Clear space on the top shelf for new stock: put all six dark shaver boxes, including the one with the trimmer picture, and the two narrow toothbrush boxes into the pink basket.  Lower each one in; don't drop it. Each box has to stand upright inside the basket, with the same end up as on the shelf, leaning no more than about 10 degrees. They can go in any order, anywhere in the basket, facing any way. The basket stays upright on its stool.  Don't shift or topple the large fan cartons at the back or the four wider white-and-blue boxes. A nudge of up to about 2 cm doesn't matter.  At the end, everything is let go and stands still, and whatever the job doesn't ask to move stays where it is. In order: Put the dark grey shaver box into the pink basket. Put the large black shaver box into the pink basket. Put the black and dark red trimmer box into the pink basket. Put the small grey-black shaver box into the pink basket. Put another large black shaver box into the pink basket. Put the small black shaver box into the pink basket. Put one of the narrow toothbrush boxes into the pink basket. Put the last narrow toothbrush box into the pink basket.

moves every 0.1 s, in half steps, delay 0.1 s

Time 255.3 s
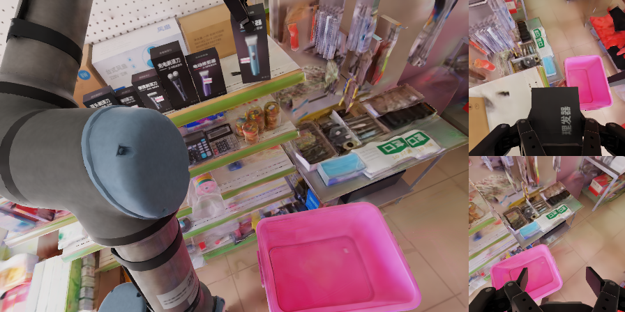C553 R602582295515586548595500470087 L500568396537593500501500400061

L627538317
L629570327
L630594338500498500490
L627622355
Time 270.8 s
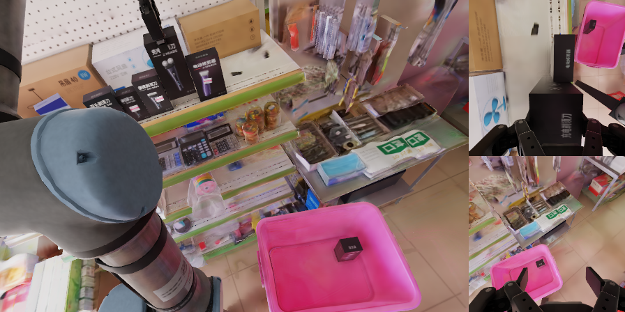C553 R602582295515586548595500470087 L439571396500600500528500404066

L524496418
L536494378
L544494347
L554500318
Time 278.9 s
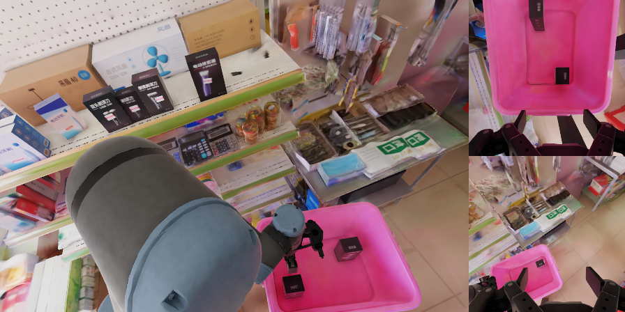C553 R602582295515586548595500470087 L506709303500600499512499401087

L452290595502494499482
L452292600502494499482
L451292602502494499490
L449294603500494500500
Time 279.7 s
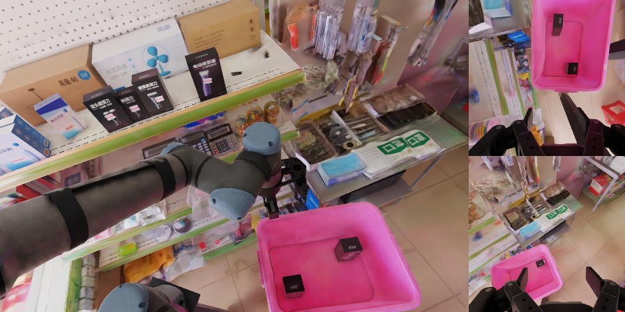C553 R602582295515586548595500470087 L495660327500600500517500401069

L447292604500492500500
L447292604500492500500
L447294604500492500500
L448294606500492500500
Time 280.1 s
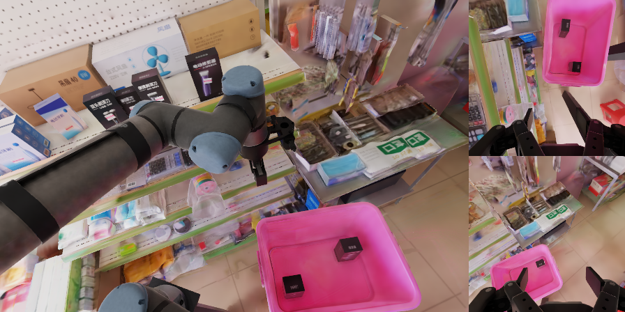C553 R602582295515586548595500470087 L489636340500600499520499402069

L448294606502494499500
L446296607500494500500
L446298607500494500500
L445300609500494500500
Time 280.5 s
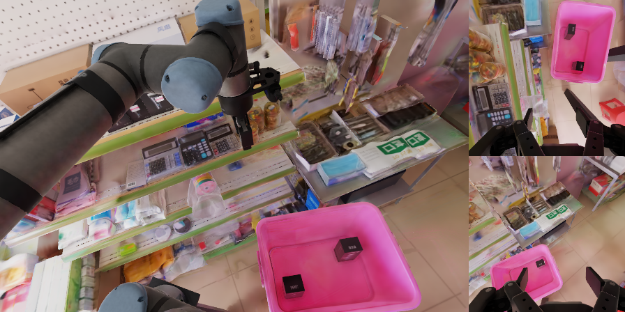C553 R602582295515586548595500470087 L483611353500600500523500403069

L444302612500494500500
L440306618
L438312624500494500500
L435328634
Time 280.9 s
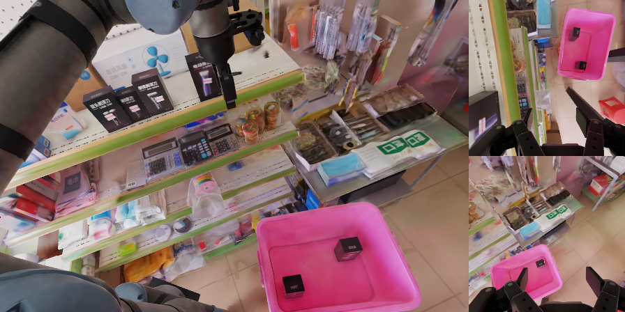C553 R602582295515586548595500470087 L476588368500600500525500403069

L430342643
L430396643
L430444643
L439496621
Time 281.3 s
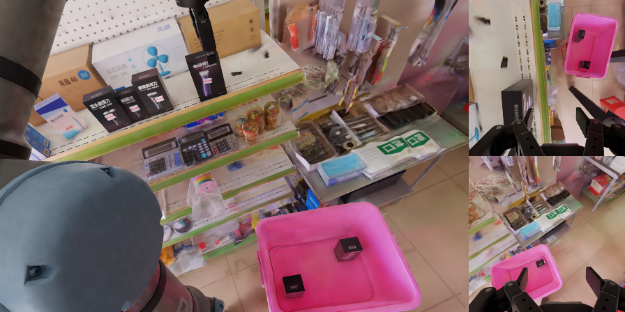C553 R602582295515586548595500470087 L468571385500600500527500404069

L450530601
L464544570
L477546546
L488534526
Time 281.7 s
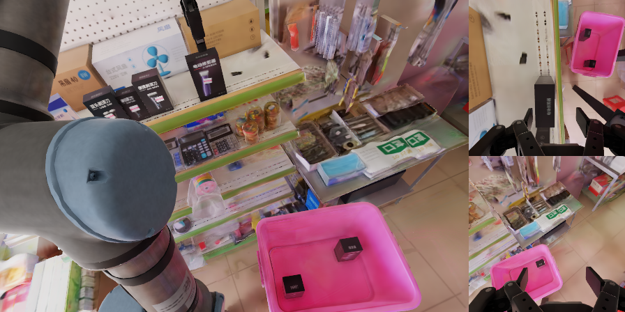C553 R602582295515586548595500470087 L463575396500600500527500404069

L493524514
L496512506
L499506503
hold
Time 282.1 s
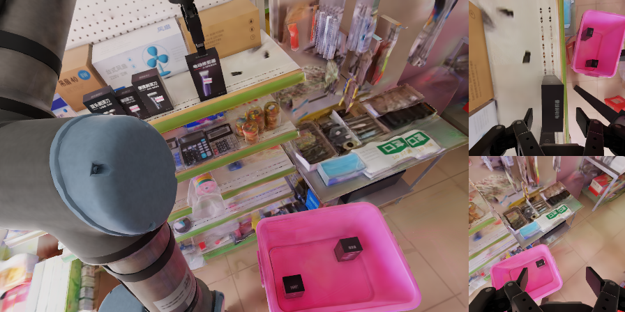C553 R602582295515586548595500470087 L462577398500600500527500404069

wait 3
L500508500
L502516499
L502532499
L502546499
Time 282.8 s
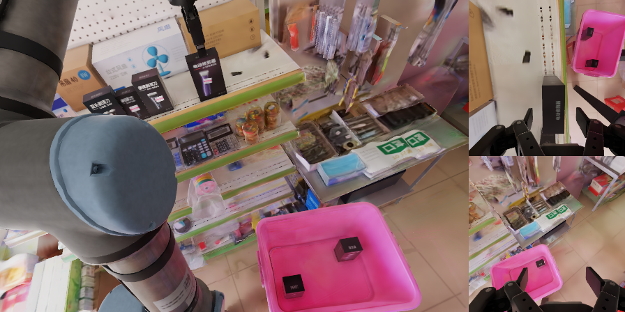C553 R602582295515586548595500470087 L462579398500600499527499404069

L502550499
L502554499
L501544497
L501536497
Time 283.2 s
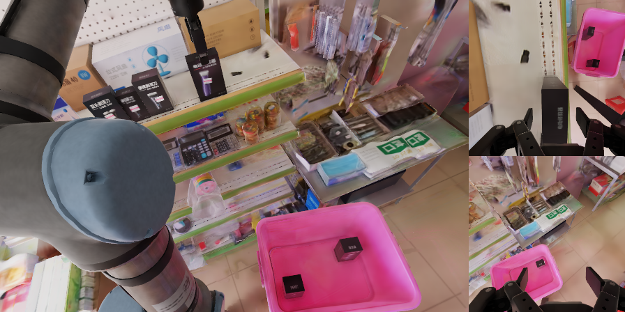C553 R602582295515586548595500470087 L462586398500600499527499404069

L501524497502498499460
L501514497502498499460
L500506500500500500460
hold
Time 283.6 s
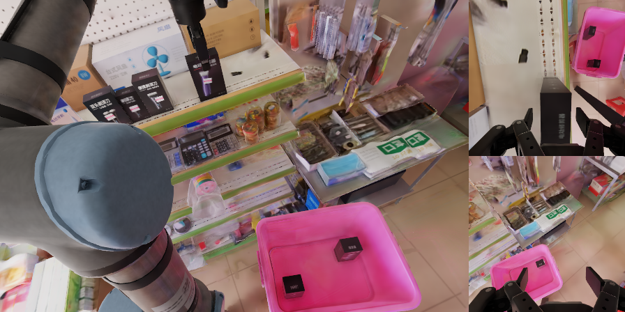C553 R602582295515586548595500470087 L462589398500600500527500404055

L500498500500500500460
L500498500500500500460
L500498500500500500462
L500498500500500500462
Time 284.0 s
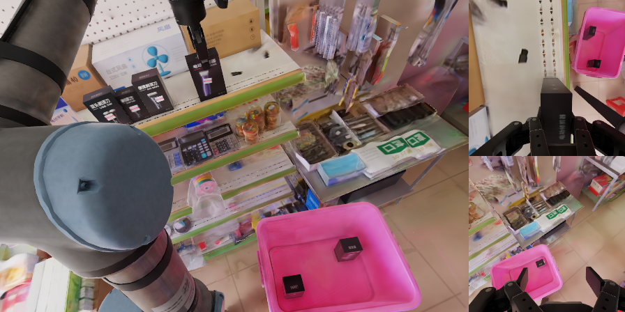C553 R602582295515586548595500470087 L462589398500600500527500404038

L500500500500500500462
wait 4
L500492500
L500482500
L500462500
L500444500
L500440500
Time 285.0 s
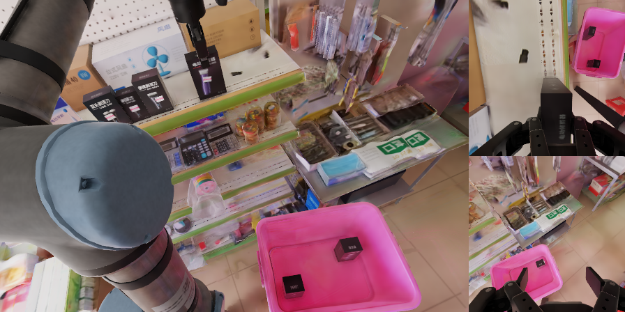C553 R602582295515586548595500470087 L462586398500600500527500404038

L500442500
L499456498
L499472498
L499484498
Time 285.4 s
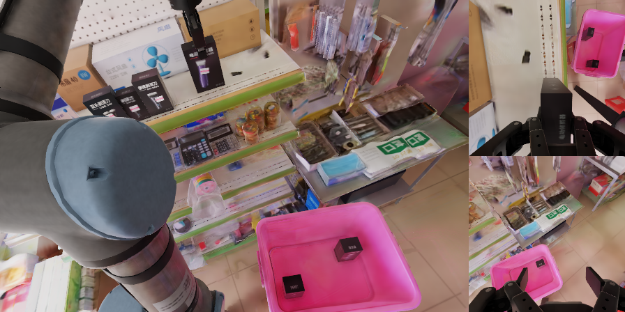C553 R602582295515586548595500470087 L462579398500600500527500404038

L500492500
L500496500
hold
hold
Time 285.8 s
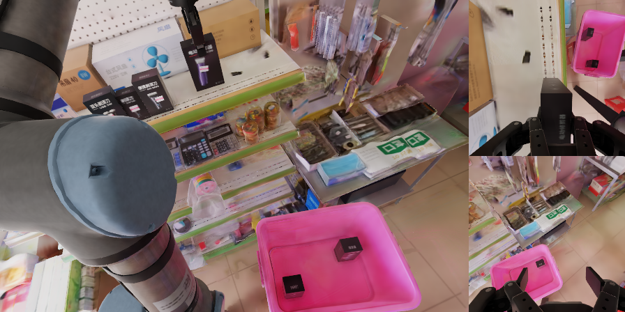C553 R602582295515586548595500470087 L462579398500600500527500404038

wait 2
L506500489
L511498477
L524498447
L536494421
L555500386
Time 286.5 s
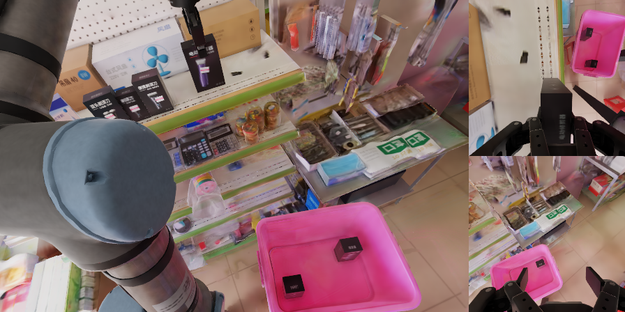C553 R602582295515586548595500470087 L464578394500600499527499404038

L569508360
L579540342
L585570332
L584608339500502500490
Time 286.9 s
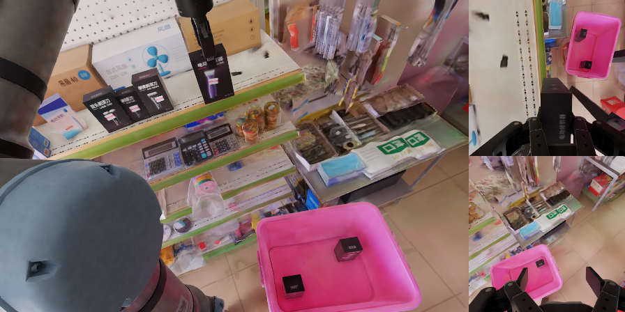C553 R602582295515586548595500470087 L472581378500600499527499404038

L581638347
L575664363500504500490
L570680375502506499490
L565694388502508499490
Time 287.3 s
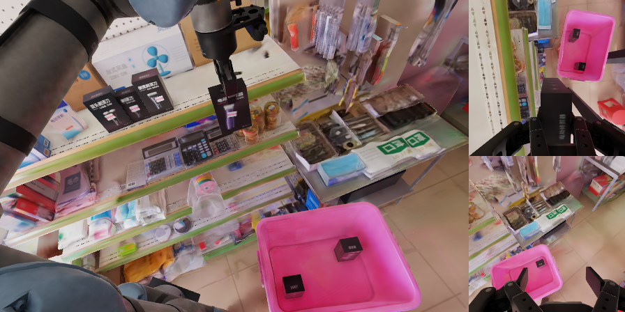C553 R602582295515586548595500470087 L482597360500600499526499403038

L561702399502508499490
L556708408500508500490
L555712415500508500490
L552714418500508500490
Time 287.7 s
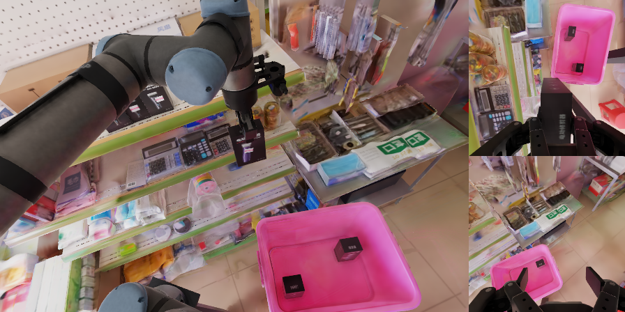C553 R602582295515586548595500470087 L489622349500600499523499403038

L552714418500510500490
L551716421500510500490
L551716421500510500490
L550716422500510500490
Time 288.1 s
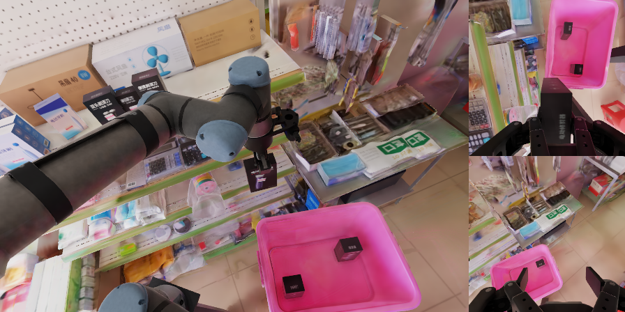C553 R602582295515586548595500470087 L495647340500600500519500402038

L548716423500510500490
L545718426500508500490
L544720429500508500490
L539722433500508500490
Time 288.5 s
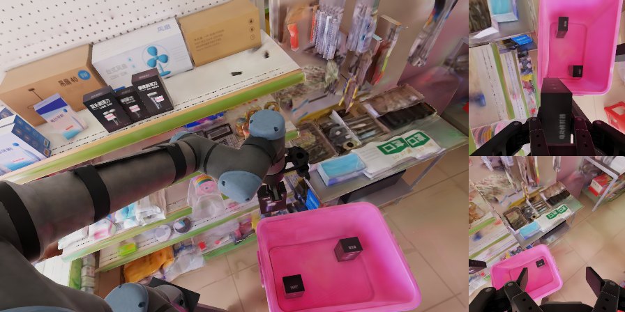C553 R602582295515586548595500470087 L501673331500600499515499401038

L538722436500508500490
L535724442500506500490
L532724445
L529726449
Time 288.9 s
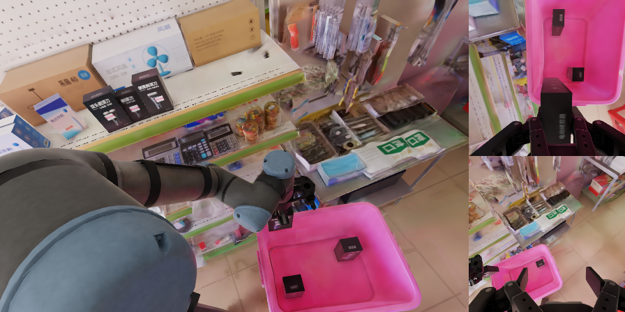C553 R602582295515586548595500470087 L506700325500600499512499401038

L526728452
L523730459
L520730462
L517730470
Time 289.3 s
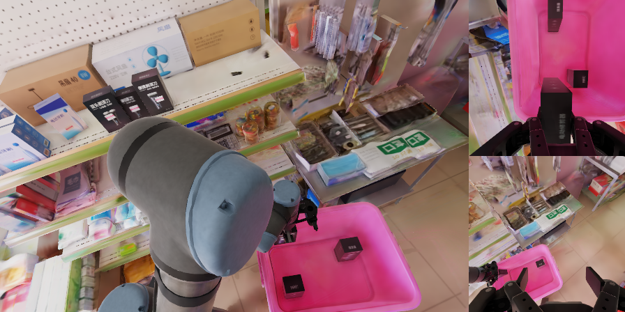C553 R602582295515586548595500470087 L510728320500600499511499401038

L512732474
L508732479
L506734484
L503726488
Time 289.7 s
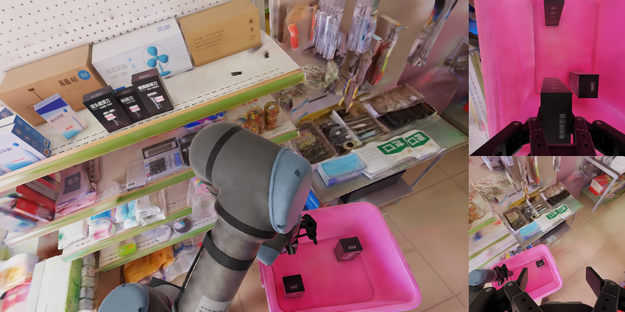C553 R602582295515586548595500470087 L511755317500600499511499401038

L500718491
L498700492
L497686495
L497662495
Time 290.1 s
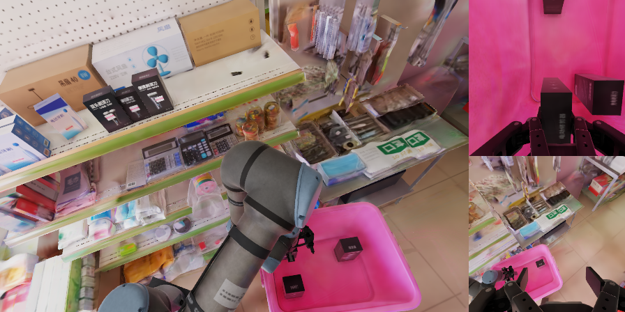C553 R602582295515586548595500470087 L511781316500600499511499401038

L498644496
L498620496
L499602498
L499578498
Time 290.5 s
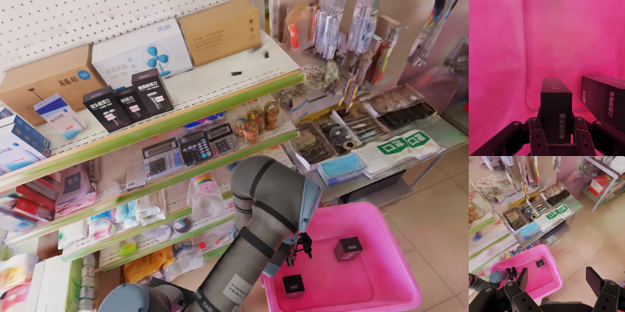C553 R602582295515586548595500470087 L511798316500600499511499401038

L499560498
L499542498
L499528498
L501518497
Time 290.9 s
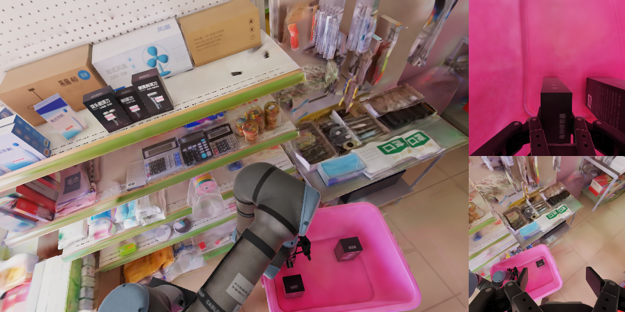C553 R602582295515586548595500470087 L511804316500600499511499401038

L501512497
L502508499502502499521
L502506499502502499521
L500504500500502500521
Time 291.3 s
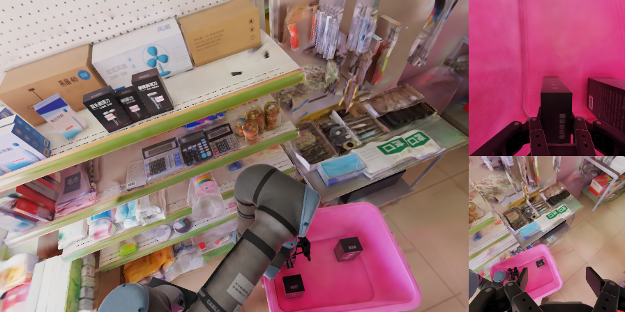C553 R602582295515586548595500470087 L511806316500600500511500401038

L500502500500500500521
L499500498500500500515
hold
hold
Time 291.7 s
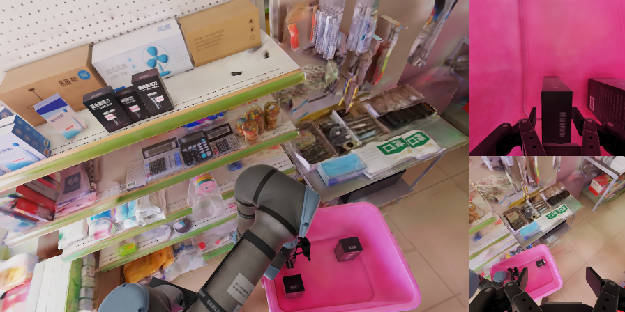C553 R602582295515586548595500470087 L511806316500600500511500401059

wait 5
L501486502
L501472502
L501440502
L502408504
L502366504
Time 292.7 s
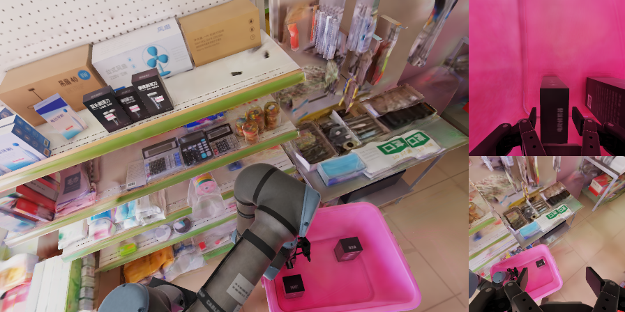C553 R602582295515586548595500470087 L511802316500600500511500401058

L501332502
L501302502
L501282502
L497270504
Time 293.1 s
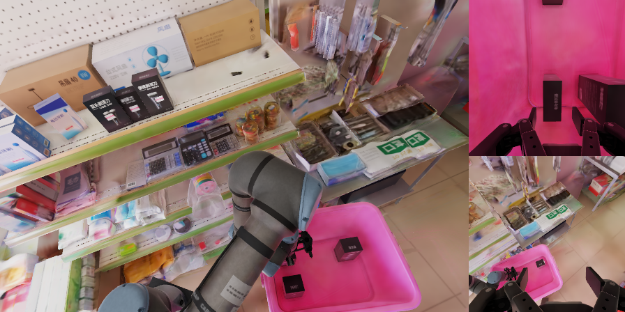C553 R602582295515586548595500470087 L511782316500600500511500401058

L495264504
L488262508
L484260512
L476262515
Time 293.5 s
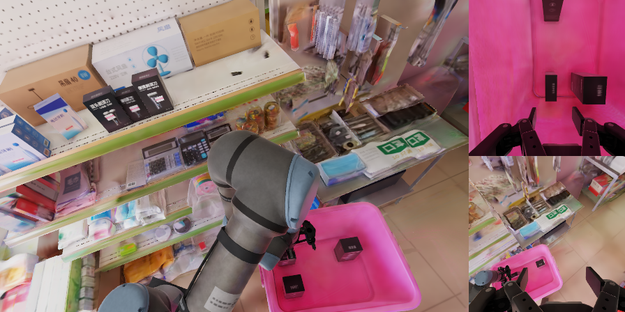C553 R602582295515586548595500470087 L511753317500600500511500401058

L470262521
L463264526500498500500
L457264531
L451266536500496500500
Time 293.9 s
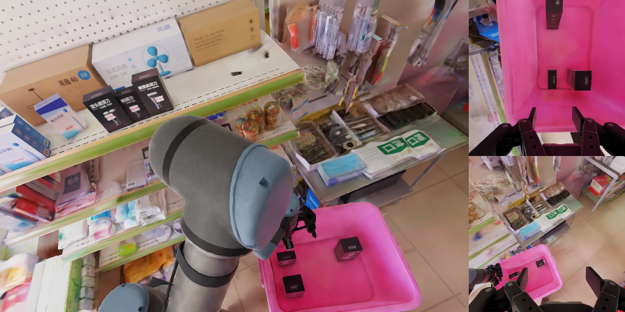C553 R602582295515586548595500470087 L508725320500600500511500401058

L446268541
L441270543500494500516
L436272547500494500516
L431272552500494500516
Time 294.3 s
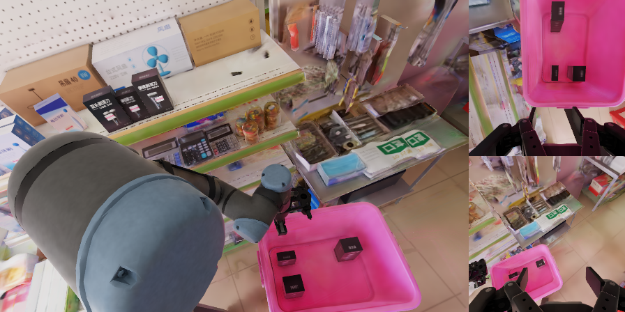C553 R602582295515586548595500470087 L501698325500600500513500401059

L429274555500494500516
L424276560500494500500
L420278561500492500500
L418278565500492500500
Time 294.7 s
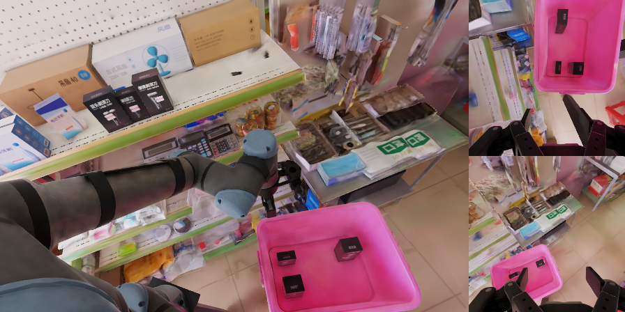C553 R602582295515586548595500470087 L493671332500600499516499401074

L416280566500492500500
L416280566500492500500
L413280565502492499500
L413280565502492499500
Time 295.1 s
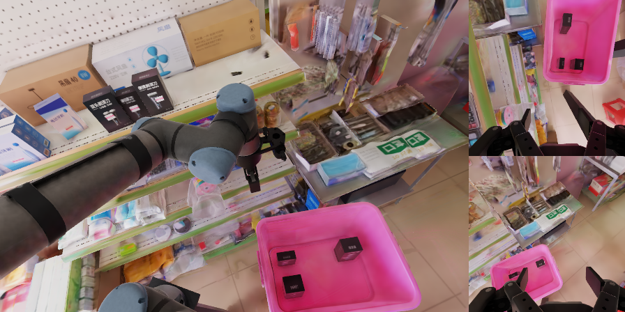C553 R602582295515586548595500470087 L483645340500600499519499402074

L413280565502492499500
L412282567500494500500
L410284568500494500500
L406288573500494500500
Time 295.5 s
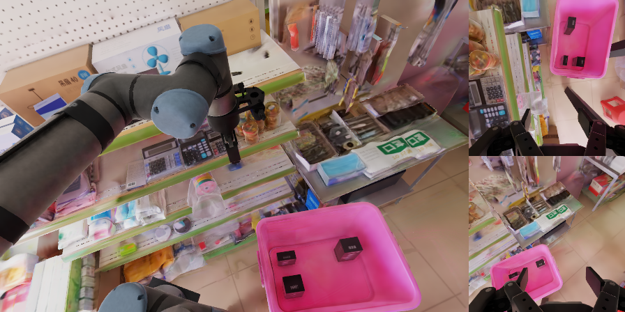C553 R602582295515586548595500470087 L473619349500600500522500403074

L401290577500494500500
L393298583500494500500
L387306588500494500500
L374322599500494500500
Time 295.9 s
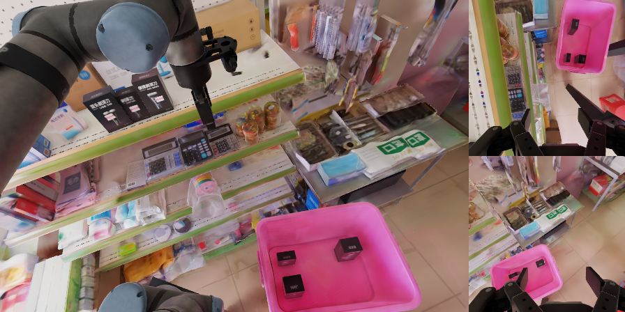C553 R602582295515586548595500470087 L461595358500600500525500403074

L363338608
L348378619
L339416628500496500500
L342460624
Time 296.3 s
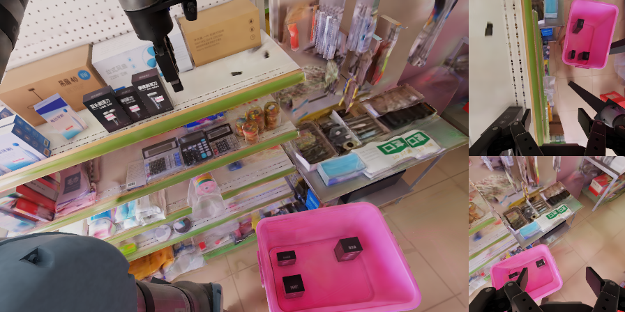C553 R602582295515586548595500470087 L445577372500600500527500404074

L348494619
L371522602
L392538586
L422544560
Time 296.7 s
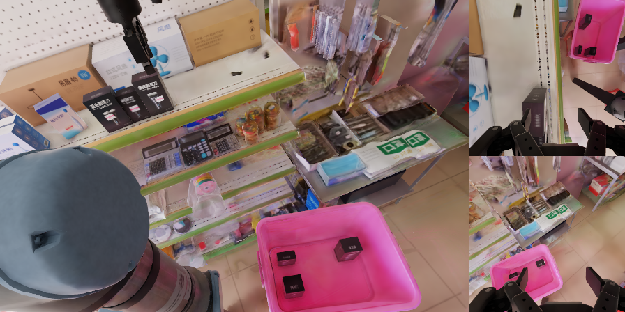C553 R602582295515586548595500470087 L428577386500600500528500404074

L446544541
L467532524
L482522513
L490512507
